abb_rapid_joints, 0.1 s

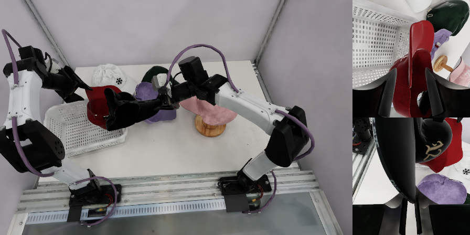R joints 39 86 76 -24 -51 -44, 240 41 267, -9 93 -36, 95 19 25, 10. L joints 17 91 93 -65 25 -24, 348 329 243, 52 -30 -80, 43 -72 55, 50. Camera -190 -9 841, 55 -3 -84, -7 -100 0
T_ROB_R: MoveAbsJ [39.0,86.4,75.6,-24.3,-51.1,-44.3], vmax, fine, tool0;
T_ROB_R: g_MoveTo 9.6;
T_ROB_L: MoveAbsJ [17.1,91.1,92.5,-65.0,25.2,-24.3], vmax, fine, tool0;
T_ROB_L: g_MoveTo 49.8;

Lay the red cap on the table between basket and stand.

T_ROB_R: MoveAbsJ [38.7,86.5,74.9,-25.2,-50.0,-44.7], vmax, fine, tool0;
T_ROB_R: g_MoveTo 0.0;
T_ROB_L: MoveAbsJ [15.5,92.3,90.9,-61.7,25.1,-26.4], vmax, fine, tool0;
T_ROB_L: g_MoveTo 49.7;
